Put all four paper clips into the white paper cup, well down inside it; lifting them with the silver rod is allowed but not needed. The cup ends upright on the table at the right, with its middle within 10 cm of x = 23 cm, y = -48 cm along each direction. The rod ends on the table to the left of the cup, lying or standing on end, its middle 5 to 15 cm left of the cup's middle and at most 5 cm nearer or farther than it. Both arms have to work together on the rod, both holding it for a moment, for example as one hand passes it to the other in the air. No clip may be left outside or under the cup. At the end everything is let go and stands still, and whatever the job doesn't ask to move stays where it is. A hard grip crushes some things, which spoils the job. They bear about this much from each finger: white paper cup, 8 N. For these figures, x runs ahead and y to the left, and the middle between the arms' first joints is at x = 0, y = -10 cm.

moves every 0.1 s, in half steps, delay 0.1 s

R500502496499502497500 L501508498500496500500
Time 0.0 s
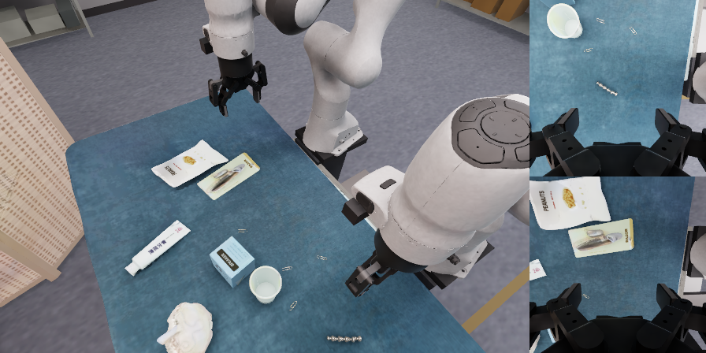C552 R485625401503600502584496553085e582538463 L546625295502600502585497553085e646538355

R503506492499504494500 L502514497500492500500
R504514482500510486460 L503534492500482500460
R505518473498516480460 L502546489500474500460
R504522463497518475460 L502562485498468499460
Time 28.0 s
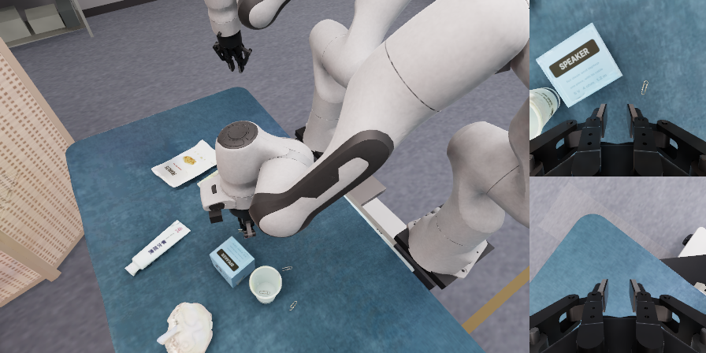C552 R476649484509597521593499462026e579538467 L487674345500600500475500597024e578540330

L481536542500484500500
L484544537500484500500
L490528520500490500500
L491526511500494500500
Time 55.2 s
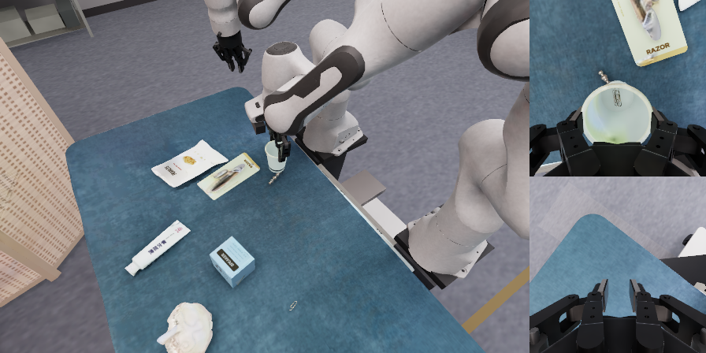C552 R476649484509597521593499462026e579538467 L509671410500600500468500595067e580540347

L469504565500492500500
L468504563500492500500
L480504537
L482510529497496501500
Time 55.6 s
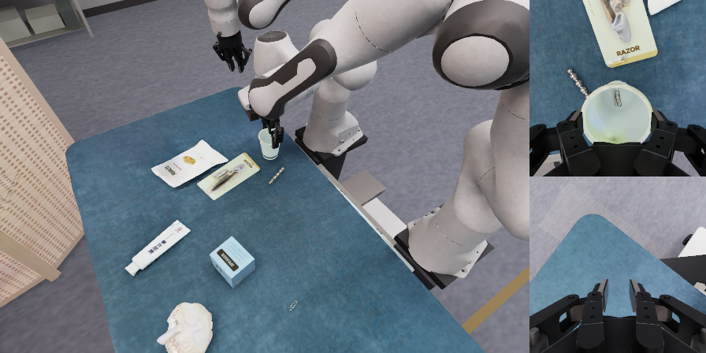C552 R476649484509597521593499462026e579538467 L504671423500600501464499593067e573544351

L482518529497494501500
L483518532
L488524519
L491522504
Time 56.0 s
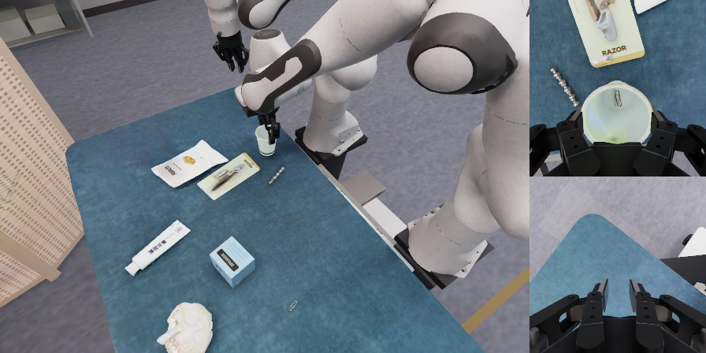C552 R476649484509597521593499462026e579538467 L502674427501600500461500592067e568548353

L492526505
L494524510502498501500
L494512506
L494510501
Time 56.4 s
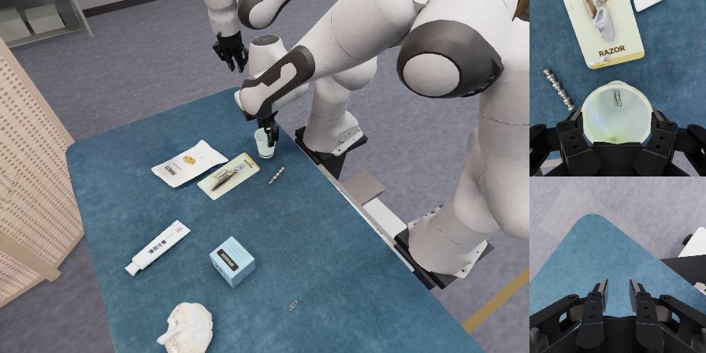C552 R476649484509597521593499462026e579538467 L501678428501600501460499592067e566550354

L497514501
L499520502
L496520502
L497514501
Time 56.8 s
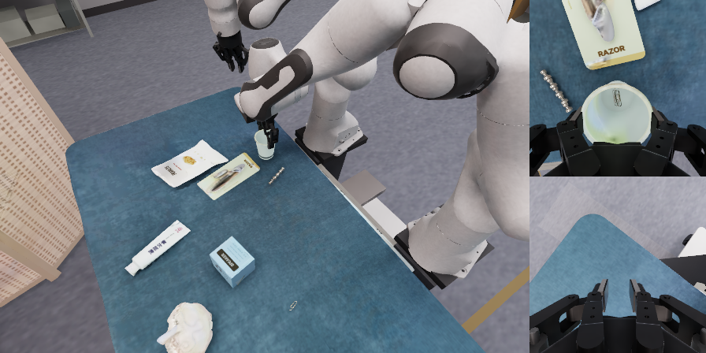C552 R476649484509597521593499462026e579538467 L501680428501600501461500592067e565551354

L497508501
L496506502
L496506502
L497504501
L497504501
L497504501
L497504501
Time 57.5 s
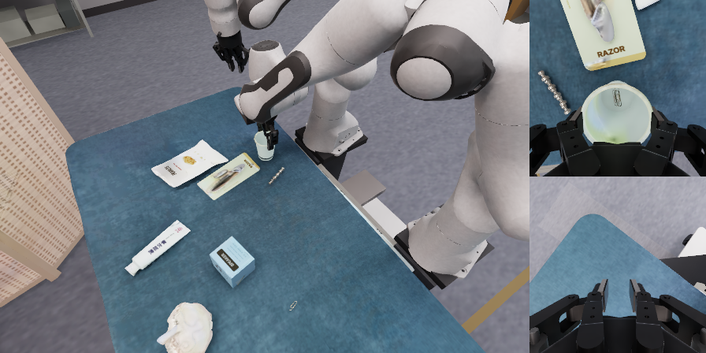C552 R476649484509597521593499462026e579538467 L501681428500600501460500592067e565551355

hold
hold
hold
hold
L500500500500500500518
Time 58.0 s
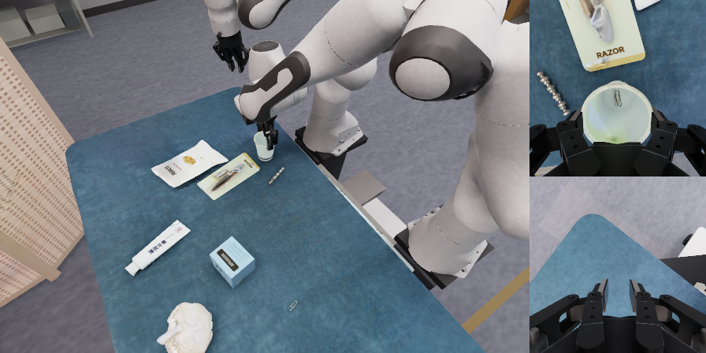C552 R476649484509597521593499462026e579538467 L501681428500600501460500592067e565552355

L500502500500500500518
L500500500500500500514
L500500500500500500505
L500492500
